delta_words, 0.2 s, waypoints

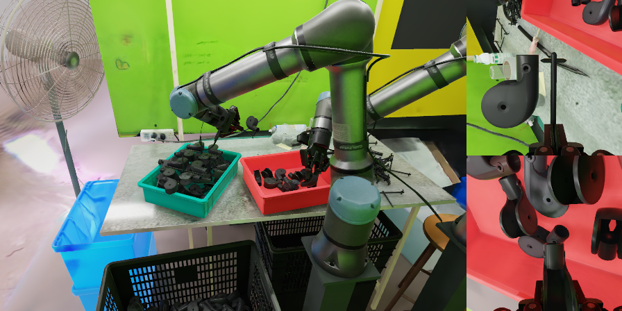R 284 557 822, -25 75 -62, 88 44 18, 26. L 28 448 1003, 64 57 51, -45 82 -36, 5. Camera 644, 0 50 87, 100 -1 0

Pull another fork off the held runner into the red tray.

R left 1 down 4 near 2 tipaway 0 close 26 L right 0 close 5
